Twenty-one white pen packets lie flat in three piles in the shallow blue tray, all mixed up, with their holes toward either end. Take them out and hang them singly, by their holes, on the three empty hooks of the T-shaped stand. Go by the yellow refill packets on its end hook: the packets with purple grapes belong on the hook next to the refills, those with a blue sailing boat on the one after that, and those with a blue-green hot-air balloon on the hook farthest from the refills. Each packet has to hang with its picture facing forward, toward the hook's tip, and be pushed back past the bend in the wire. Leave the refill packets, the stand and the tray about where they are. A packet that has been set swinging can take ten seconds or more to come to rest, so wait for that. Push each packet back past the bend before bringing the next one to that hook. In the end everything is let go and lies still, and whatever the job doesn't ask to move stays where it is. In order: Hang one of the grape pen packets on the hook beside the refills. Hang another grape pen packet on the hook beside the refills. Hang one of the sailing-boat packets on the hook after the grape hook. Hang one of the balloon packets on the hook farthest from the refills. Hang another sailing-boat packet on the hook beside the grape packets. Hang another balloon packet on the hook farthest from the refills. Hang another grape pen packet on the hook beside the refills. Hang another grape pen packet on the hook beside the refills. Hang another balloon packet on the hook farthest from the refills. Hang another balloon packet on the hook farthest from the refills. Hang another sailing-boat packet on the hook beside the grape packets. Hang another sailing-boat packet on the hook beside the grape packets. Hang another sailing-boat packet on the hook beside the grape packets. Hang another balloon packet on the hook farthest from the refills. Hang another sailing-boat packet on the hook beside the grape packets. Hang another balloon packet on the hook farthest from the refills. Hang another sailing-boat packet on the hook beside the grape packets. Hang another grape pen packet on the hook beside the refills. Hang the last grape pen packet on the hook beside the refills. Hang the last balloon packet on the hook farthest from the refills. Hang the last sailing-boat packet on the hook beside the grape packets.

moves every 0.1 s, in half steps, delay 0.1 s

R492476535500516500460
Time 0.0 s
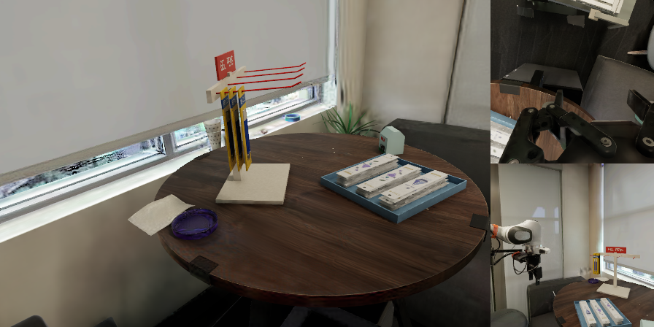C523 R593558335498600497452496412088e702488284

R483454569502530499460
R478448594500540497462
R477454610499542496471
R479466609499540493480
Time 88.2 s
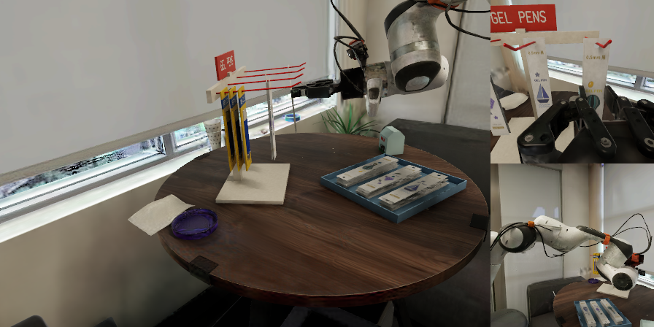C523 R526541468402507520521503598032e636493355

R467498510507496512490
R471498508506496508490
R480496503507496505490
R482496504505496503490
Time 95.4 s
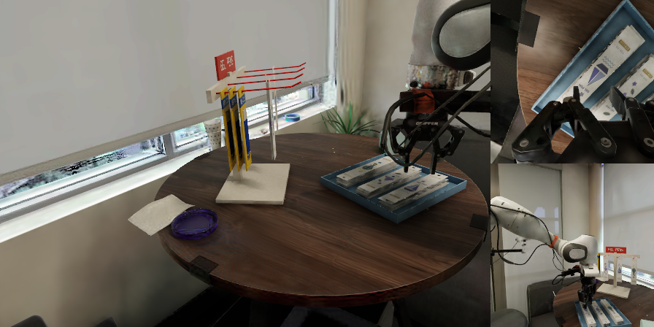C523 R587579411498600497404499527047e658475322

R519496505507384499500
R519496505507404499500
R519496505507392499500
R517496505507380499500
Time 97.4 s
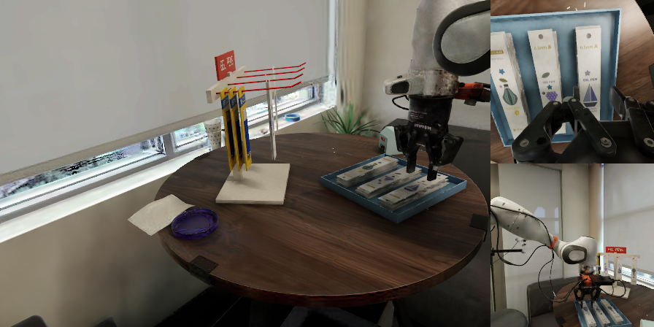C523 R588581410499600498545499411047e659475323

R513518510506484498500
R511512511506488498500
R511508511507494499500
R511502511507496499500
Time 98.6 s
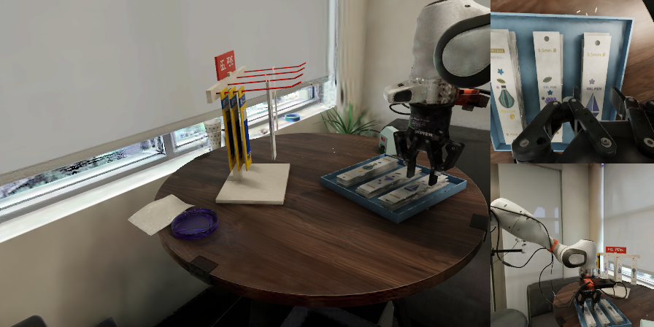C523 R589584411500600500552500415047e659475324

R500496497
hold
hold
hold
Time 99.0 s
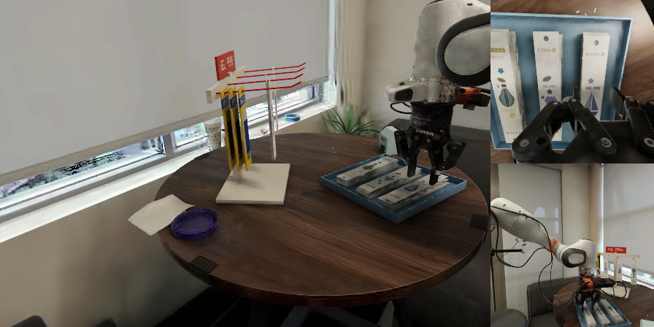C523 R589584411500600501553501415047e659475323

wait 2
R502502503
R505502506500504500500
R505508506
R504514505
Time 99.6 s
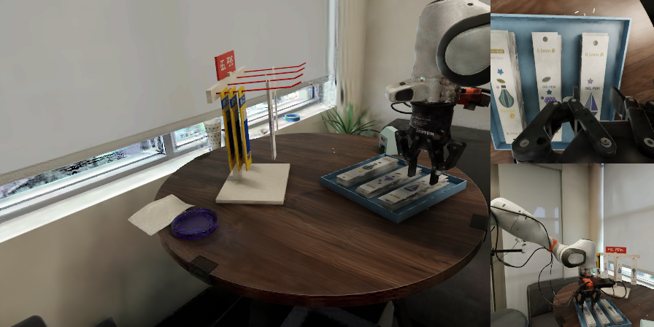C523 R590584411500600501552501414047e659475323

R502518503
R501516504
R499512506
R501508507
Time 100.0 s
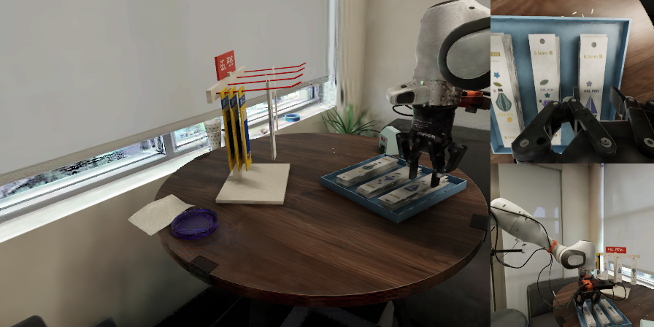C523 R590585411500600501551501414047e659475323

R499506508
R499506508
R498506507
R499504506
R499502506
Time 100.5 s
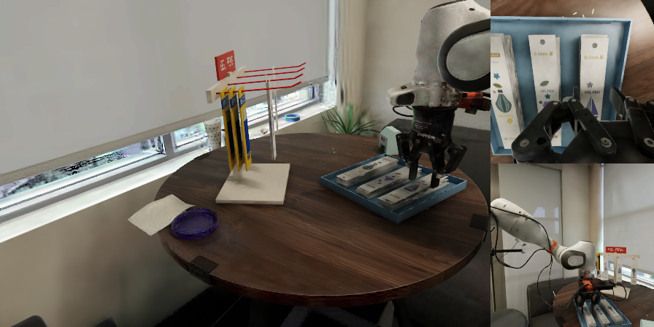C523 R590586411500600501551501414047e659475323

R499500506
R498498504
R498498504
R498496504
R497496502
hold
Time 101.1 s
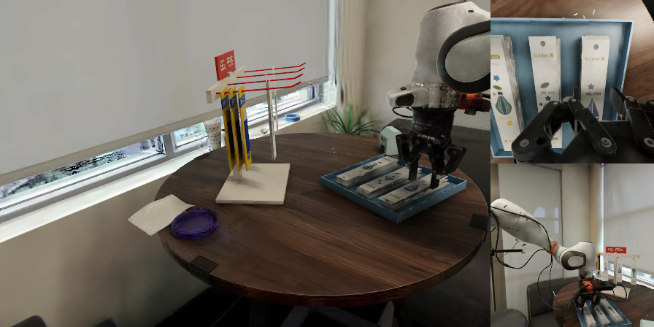C523 R590586412500600501551501414047e659475324

hold
hold
hold
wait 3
R500500497498498501460
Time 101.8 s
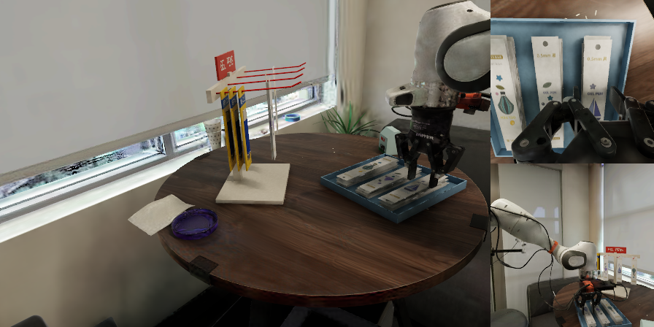C523 R590586412500600501551501414047e658475324

R500500497498498501460
R500500497498500501460
R500500497498500501465
R500500497498500501468
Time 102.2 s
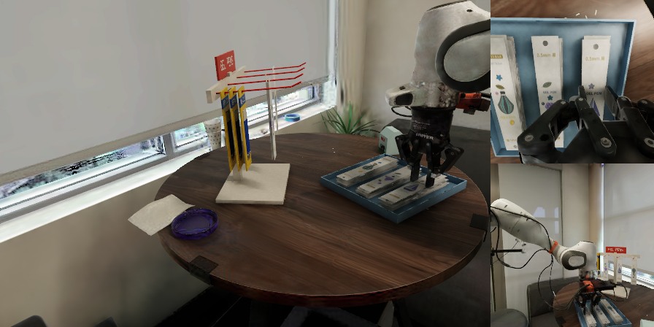C523 R590586412500600501551501414032e658475324

R500500497498500501468
R500470497498498501468
R500440497
R500420497500514500490
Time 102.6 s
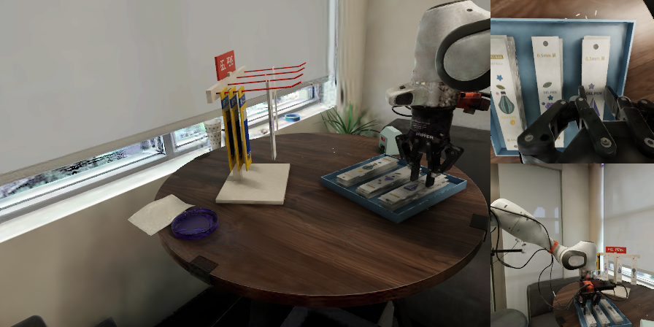C523 R590585412500600501551501414032e659475324

R501410494500532500490
R504432492500578500490
R504460492500616500490
R507484492498636501490
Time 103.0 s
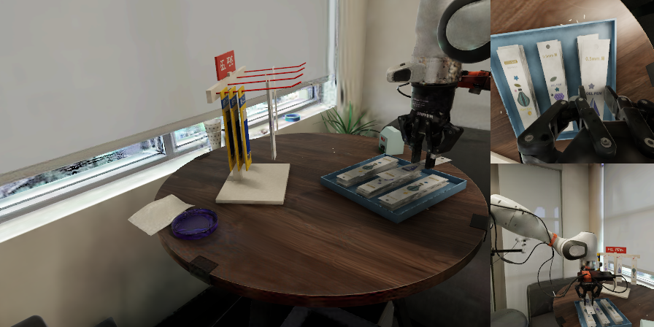C523 R589574413499600501532501405032e661474322

R505496493497608500490
R505498493497616500490
R505498493497630500490
R504498492499644498490
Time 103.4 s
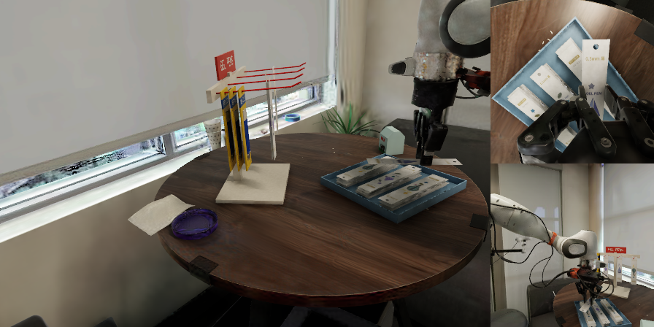C523 R590573413499600501473500404032e661474321

R502498493499612498490
R502498493499618498490
R505498493497628500490
R505500493497604500490
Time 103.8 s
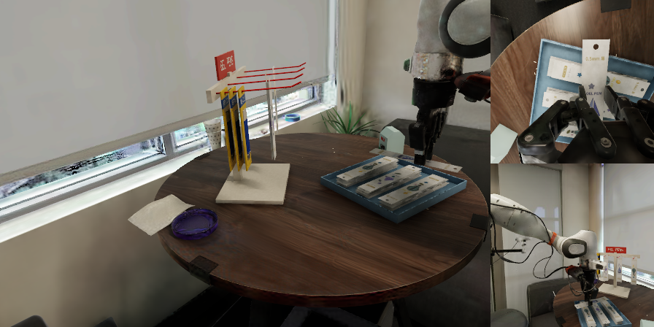C523 R589573413499600500422500438032e661474320

R505500493497612500490
R505500493499624498490
R504500492499600498490
R504500492499612498490
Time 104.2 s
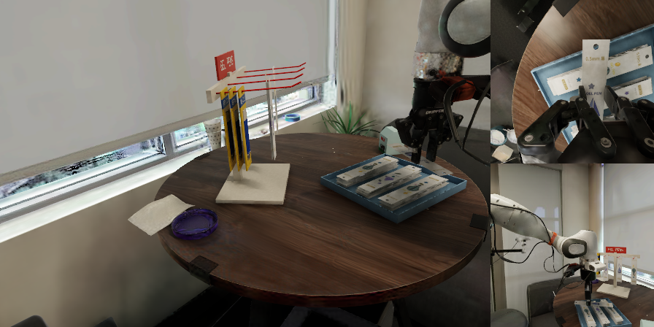C523 R590573413499600500401499490032e661474320

R505500493497624500490
R507500492497602500490
R507500492497612500490
R505500491497622500490
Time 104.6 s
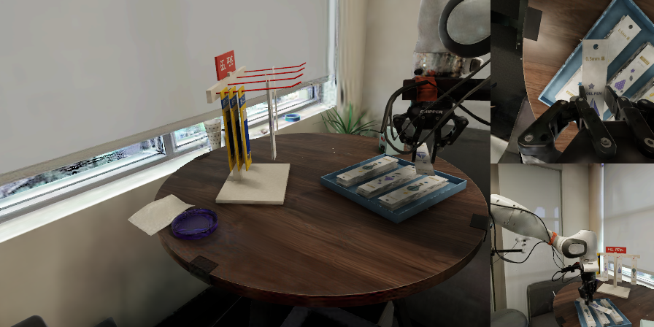C523 R590573413499600500410499543032e660474320

R505500491499600498490
R493474498494572512490
R482446506491550527490
R469426522488542540490
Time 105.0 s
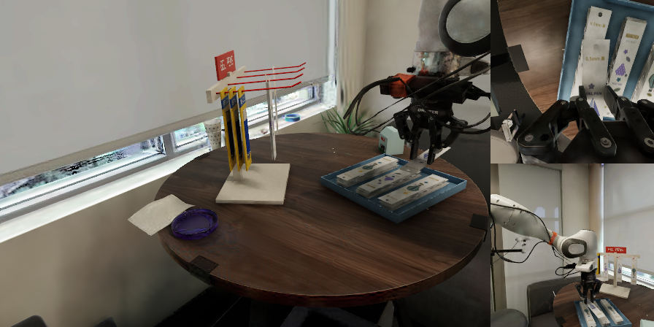C523 R588572413496600499438498578032e660474320

R460418534489538544490
R452422543488534546490
R445432546488532546490
R439440551489530547490
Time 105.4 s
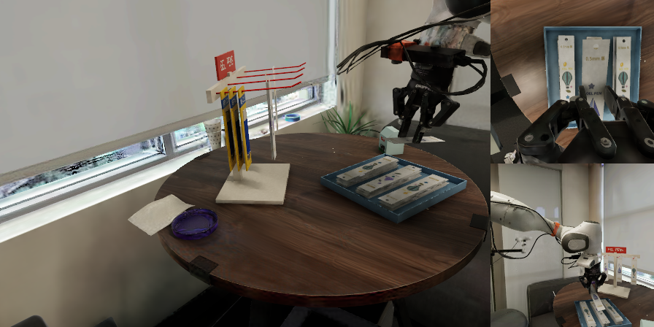C523 R582560417472596496455491589032e662474319

R433448558489530547490
R430456563490530546490
R430460566489530544490
R451476551494522531490
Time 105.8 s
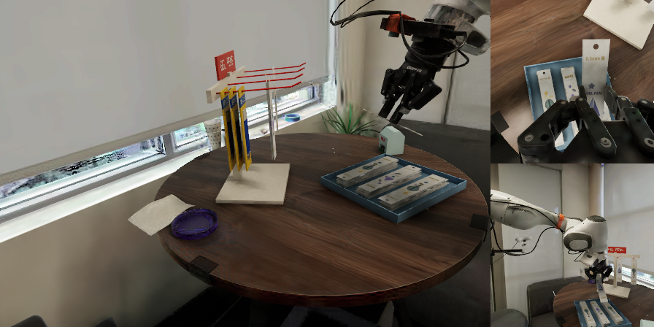C523 R571550424448585496471488595032e661474321

R449476551494520531490
R443474553492524535490
R455480543494520528490
R450480547492522529490
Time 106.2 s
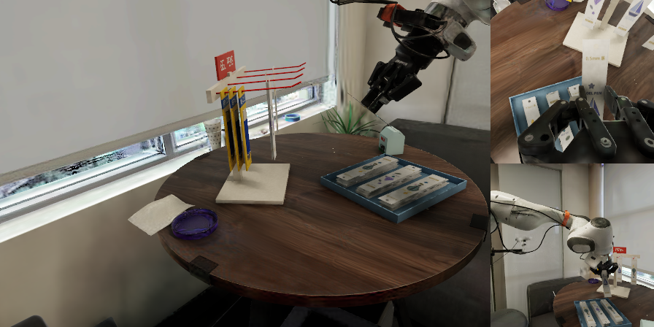C523 R563545430433574498484488598032e659475325

R440478550493524533490
R451484541494518525490
R448488541494520525490
R447488539493520526490
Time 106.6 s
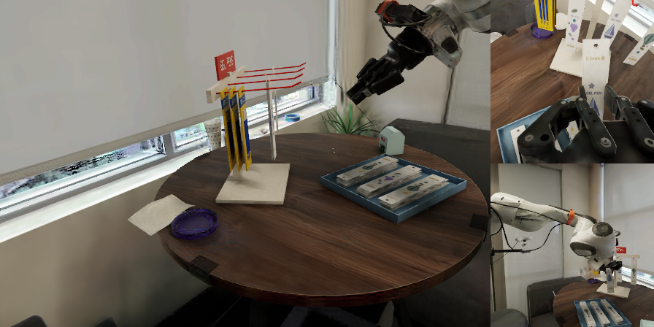C523 R555541435422562502495490599032e657476328

R446488538493520526490
R450494534494520525490
R457498529493520523490
R463502524493518521490
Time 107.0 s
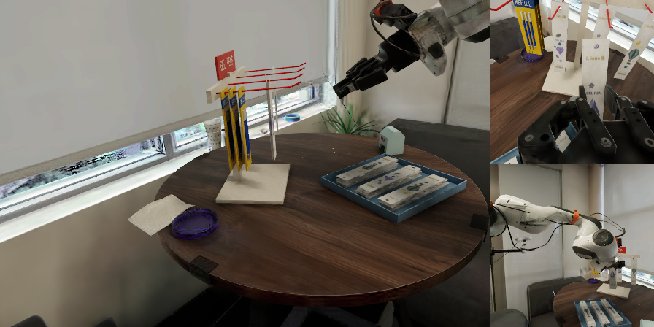C523 R548537439414550507505494600032e654477330

R469504519495516517490
R477506516497512512490
R478508515497512510490
R479508512496512511490
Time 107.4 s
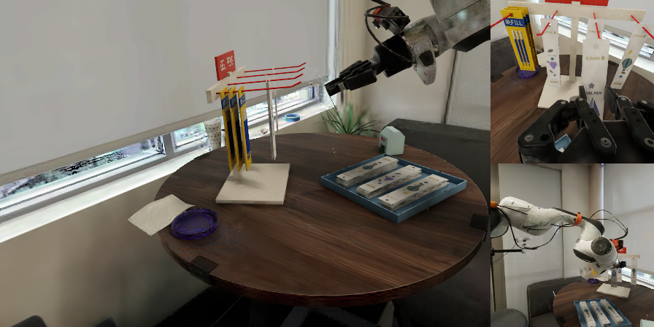C523 R544536442409541511511497599032e653477332

R479510512496514511490
R477510510496514514490
R483514508496512508490
R491516505497508502490
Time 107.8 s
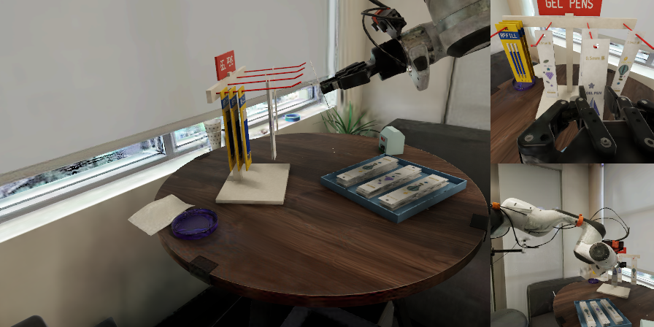C523 R541535443407534515516500599032e651478333

R497516502499506498490
R498514501499504496490
R498514501499504496490
R498514501499504496490
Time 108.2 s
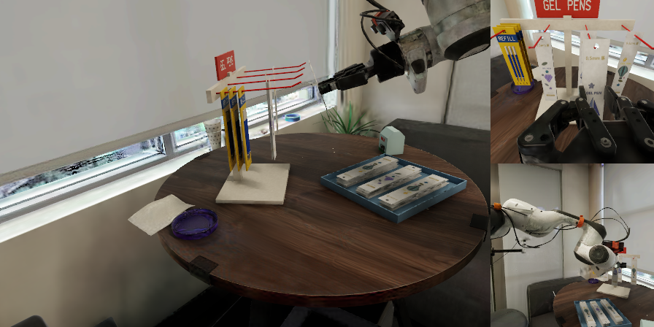C523 R540535443407532516517500599032e651478333

R499514498
R500510500
R503508500
R506504501
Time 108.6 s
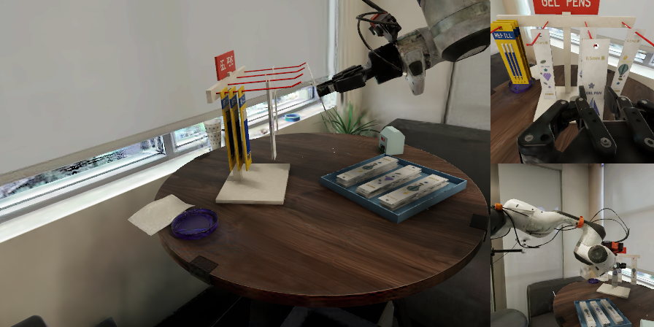C523 R539537443407534517518500598032e650478333

R506502501
R503500498
R502500496
R501500494
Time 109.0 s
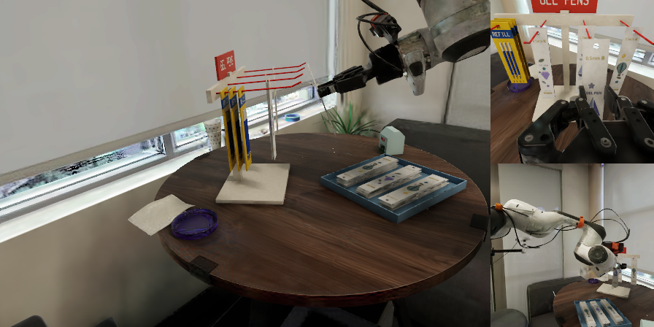C523 R540537444408534517518500598032e650478333

R501500494
R502500496
R502500496
R502498496
R502498496
R502498496
R496498498
R490498500
R490498500
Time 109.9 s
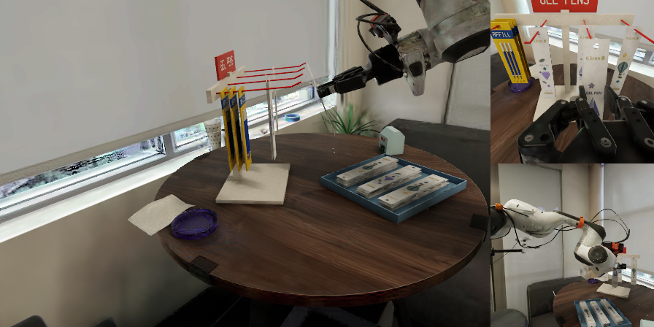C523 R540537444408534517518501598032e650478333

R490498503
R494498505
R495498507
R493498508
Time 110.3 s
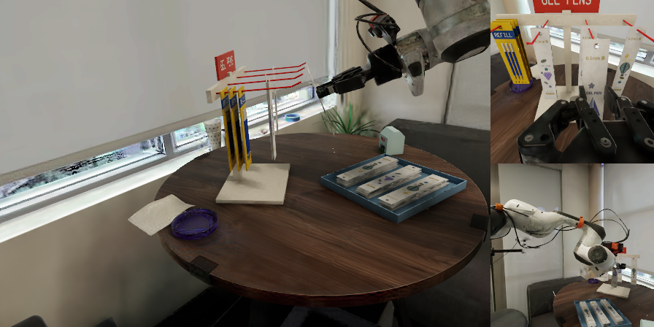C523 R539537443407534517518501598032e650478333

R493498508
R493498508
R493498508
R493498508
R493500508
R494502505
R495504504
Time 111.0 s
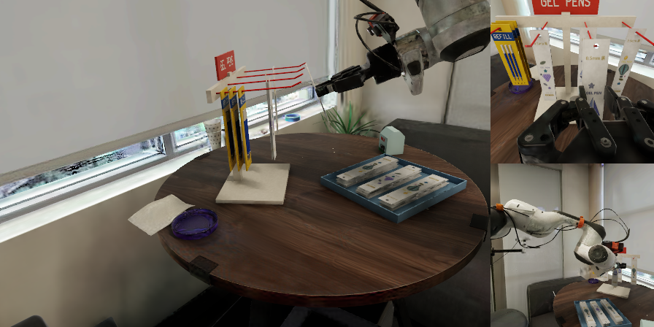C523 R538537444407534517518501598032e650478333

R496502501
R496500501
hold
R497500500
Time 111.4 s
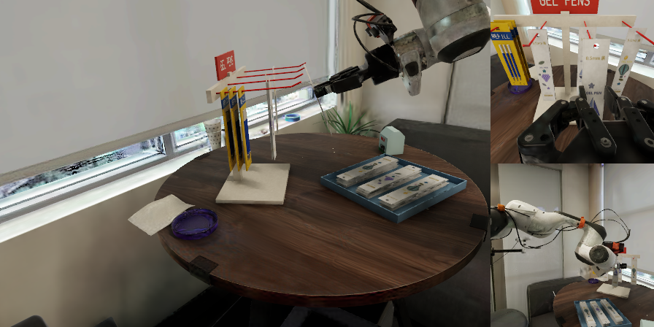C523 R538537444407534517518501598032e649479334

R497502500
R494502499
R493504501
R491504502
R491504502
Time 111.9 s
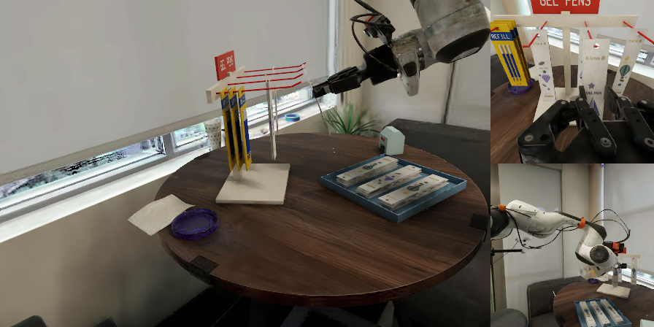C523 R537537444407534516518501598032e649479334

R494502502
hold
hold
hold
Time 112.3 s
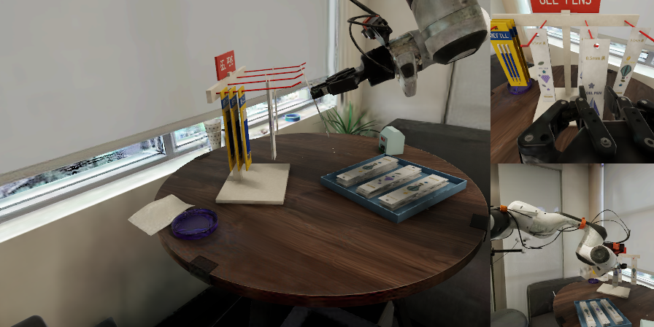C523 R536538444407534516518501598032e648479335

hold
hold
hold
hold
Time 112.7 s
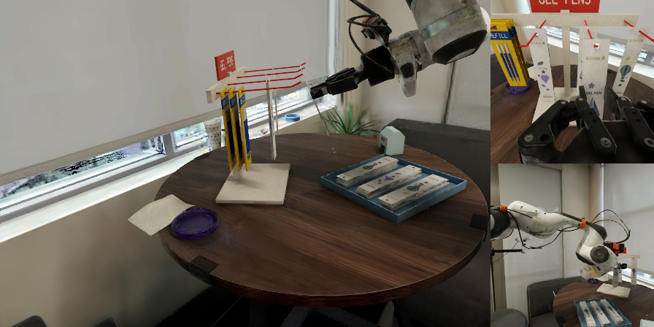C523 R536538445408534517518500598032e648479335

hold
R493502501500502503490
R487504503499502506490
R475510504502500516490
R465514507506500523490
R449514513512498534490
